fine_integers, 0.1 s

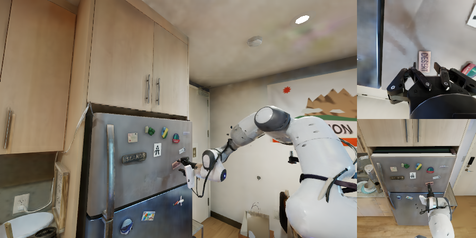R 783 -186 483, 100 5 -1, -1 27 96, 63. Camera 19 541 709, 73 -68 10, -68 -73 1
78301,-18616,48319,9853,13571,10402,6257

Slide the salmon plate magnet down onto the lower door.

79541,-18601,48393,9804,13617,10327,6341
